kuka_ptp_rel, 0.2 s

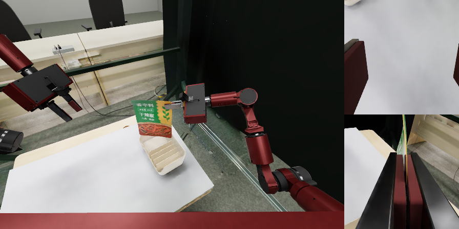R joints 143 -89 -103 -78 76 82 -53, 535 11 275, 14 95 -27, 98 -11 14, 1. L joints -147 -66 114 -109 -95 123 17, 451 331 321, -18 -46 -87, -98 7 16, 50. Torso joints 425. Base. Camera 93 -2 669, 71 0 -71, -1 -100 0

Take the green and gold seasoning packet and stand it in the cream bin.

R: PTP_REL {A1 -2.95, A2 0.38, A3 -0.52, A4 1.15, A5 0.40, A6 -1.55, A7 -3.81}
R: GRIP(0.0)
L: GRIP(50.0)
